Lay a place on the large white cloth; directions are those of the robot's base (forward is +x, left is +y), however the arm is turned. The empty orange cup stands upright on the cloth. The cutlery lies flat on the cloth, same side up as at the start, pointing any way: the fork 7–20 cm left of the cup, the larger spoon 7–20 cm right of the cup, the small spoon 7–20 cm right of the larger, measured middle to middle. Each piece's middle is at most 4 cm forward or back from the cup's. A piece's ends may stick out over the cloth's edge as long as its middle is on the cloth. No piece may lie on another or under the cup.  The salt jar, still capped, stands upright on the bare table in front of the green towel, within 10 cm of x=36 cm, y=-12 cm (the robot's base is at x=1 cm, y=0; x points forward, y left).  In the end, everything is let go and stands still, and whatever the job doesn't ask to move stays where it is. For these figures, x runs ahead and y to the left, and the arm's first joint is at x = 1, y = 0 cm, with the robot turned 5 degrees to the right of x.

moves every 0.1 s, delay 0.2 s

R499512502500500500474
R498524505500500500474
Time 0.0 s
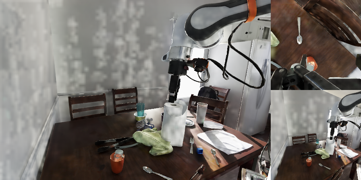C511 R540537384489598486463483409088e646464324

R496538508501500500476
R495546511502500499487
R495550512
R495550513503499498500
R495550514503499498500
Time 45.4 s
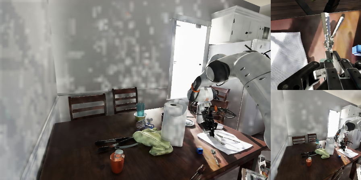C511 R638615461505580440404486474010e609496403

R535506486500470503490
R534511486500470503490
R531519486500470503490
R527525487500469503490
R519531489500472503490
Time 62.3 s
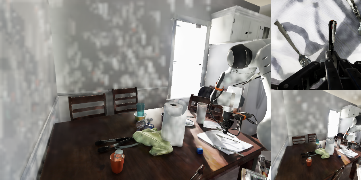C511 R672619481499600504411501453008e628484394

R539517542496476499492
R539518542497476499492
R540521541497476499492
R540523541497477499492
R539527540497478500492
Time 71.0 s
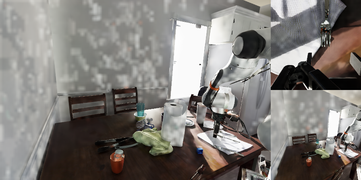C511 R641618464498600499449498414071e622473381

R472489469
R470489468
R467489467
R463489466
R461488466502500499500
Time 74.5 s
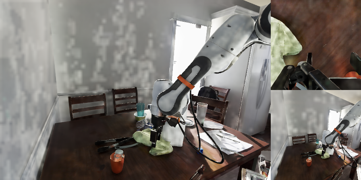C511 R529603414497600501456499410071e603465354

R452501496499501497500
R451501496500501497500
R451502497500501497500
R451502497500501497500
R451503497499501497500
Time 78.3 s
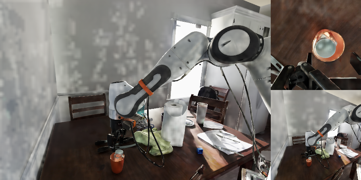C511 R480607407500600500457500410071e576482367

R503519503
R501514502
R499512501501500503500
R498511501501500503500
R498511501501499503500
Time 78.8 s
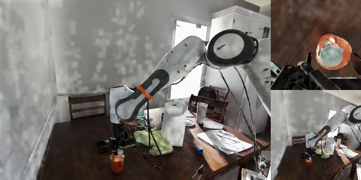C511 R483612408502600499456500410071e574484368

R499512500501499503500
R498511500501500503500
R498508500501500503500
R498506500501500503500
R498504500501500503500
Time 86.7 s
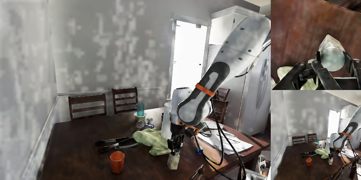C511 R557612408500600500427500432044e611462349

R493509510
R493507509
R493507509
R493506510
R493504510
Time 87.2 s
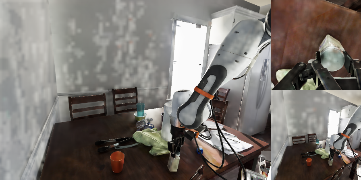C511 R557615408500600501427500432044e609463352

R493503510
R493501510
R493501510
R493500510
R493500510
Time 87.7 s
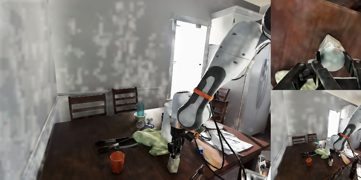C511 R557616408500600500427500432044e608463353

R494500509
R494500507
R496501504
R497501502
hold
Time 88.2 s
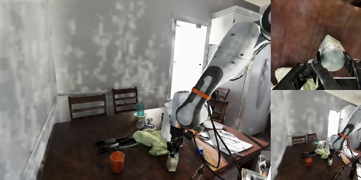C511 R556616411498600501427499431044e607464354

hold
hold
hold
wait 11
R501499499500500500540
R501499499500500500540
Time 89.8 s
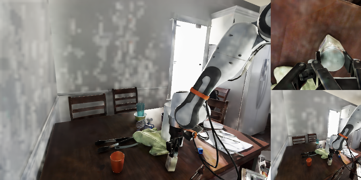C511 R556617411498600500428499431044e606464354

R501499499500500500540
R501499499500500500536
R502500498500500500527
R502501498499500499518
R502502498499500499509
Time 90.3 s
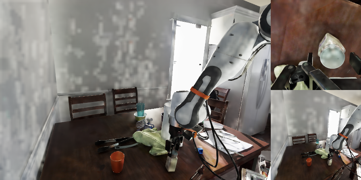C511 R555616411497600501428499431074e607464354

R502502498
R501501498
hold
hold
hold
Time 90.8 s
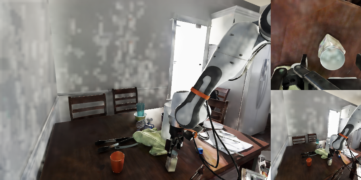C511 R556616411498600500428499431087e607464354

hold
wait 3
R499492501
R499484502
R488465501
R476449500501499501500
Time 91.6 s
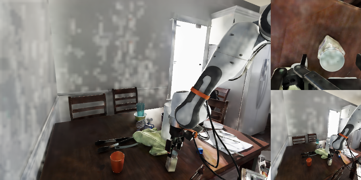C511 R556616410498600500428498431087e607463353

R464451499501497501500
R456461498501495500500
R452476496501494500500
R451489497501494499500
R450498499501494499500
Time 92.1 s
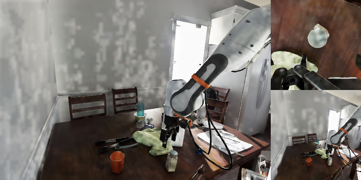C511 R546601410497600500431498428087e612462347

R449503501500494498500
R447507503500494497500
R446509504500493497500
R445510504500493498500
R445511504500493498500
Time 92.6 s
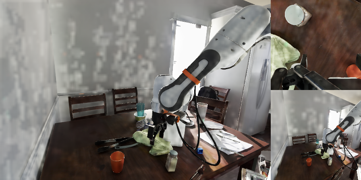C511 R529597408497600500437498422087e607463349

R445512504500494498500
R445512504501494498500
R444514504501494498500
R444515504501493498500
R444517504500493498500
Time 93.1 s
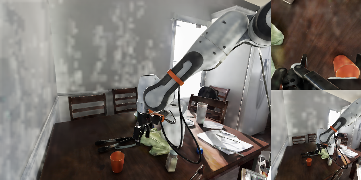C511 R509598407497600500445498416087e596467355

R444518504500494498500
R445521504500494498500
R449523504501494498500
R458522505501496498500
R466524505501497499500
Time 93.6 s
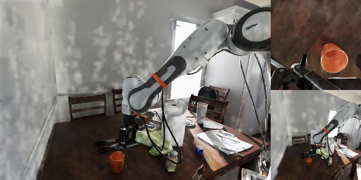C511 R492601406498600500453499412087e585474360

R473524505
R478524505500499499500
R481522505
R483520505501499499500
R485517504
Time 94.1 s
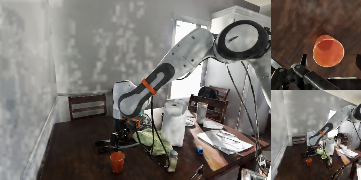C511 R484606406499600499456499410087e578479364

R488514503
R490514503
R493515504
R494517504
R494516504
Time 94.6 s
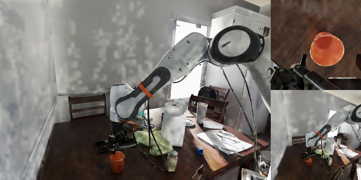C511 R481609406499600499457499410087e575482365

R494513505
R493511505
R493509505
R493508505
R494509504
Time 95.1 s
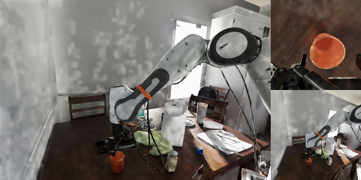C511 R481611406500600499457499410087e574483366

R494508503
R495507502
R495504501
R497501500
hold
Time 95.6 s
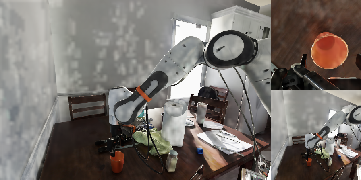C511 R480614407501600500457501410087e573485366

R500498500
R501498500
R502498500
R502498500
R502498500
R502498500
R502498500
R502499500
R502499500
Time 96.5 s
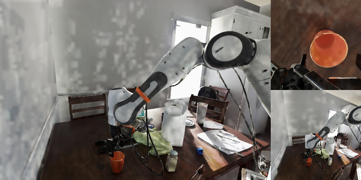C511 R479614407500600500456500410087e572485367

R502499499
R502499499
R502499499
R502499499
R502499499
R502499499
R502500499
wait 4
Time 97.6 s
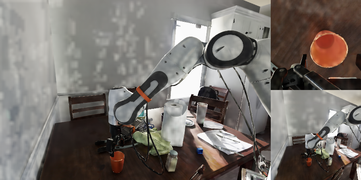C511 R480613407500600500456500410087e573485367

hold
R500506501
R500512501
R500518502
R499522502
R497524503
R496522504
R496520505
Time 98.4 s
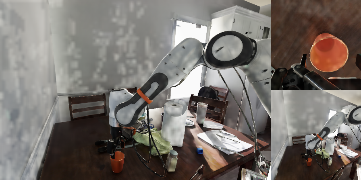C511 R481616406500600500457500410087e573485367

R495518506
R495517506
R495517506
R495517506
R495515506
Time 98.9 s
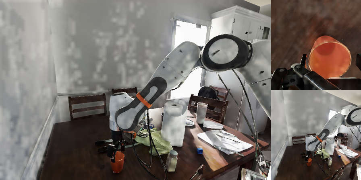C511 R481621406500600500457500410087e571488368

R495513506
R495510506
R494508506
R494508507
R494508506
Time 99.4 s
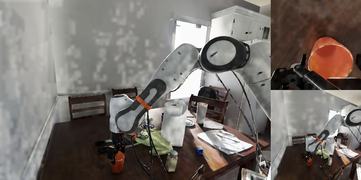C511 R481623406500600500457500410087e570489369

R494507506
R495506504
R495503502
R497501500
R498499499
R500498499
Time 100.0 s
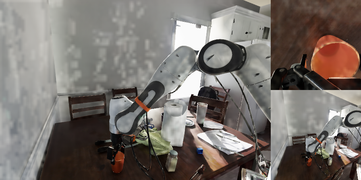C511 R480625408500600500457500410087e569490369

R501498499
R502499500
R503499500
R502499500
R502499499
R502499499
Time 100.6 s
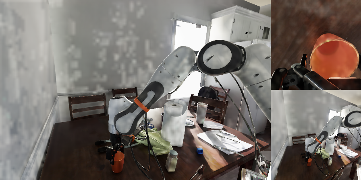C511 R479625408499600501457500410087e568491369

R502499499
R502499498
R502499498
R502499499
R502499499
R502499498
R502499498
R502499499
R502499499499500500460
R502499499499500500460
R501498499499500500460
R501498499499500500460
R501498499499500500460
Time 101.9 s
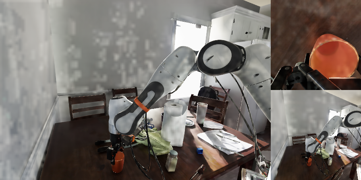C511 R480625408500600501457500410077e568491369

R501498499499500500460
hold
hold
hold
hold
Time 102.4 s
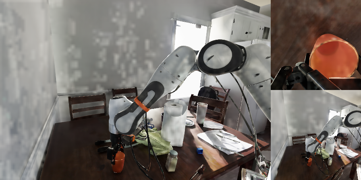C511 R480625407500600501457501410077e569490369

hold
hold
hold
hold
hold
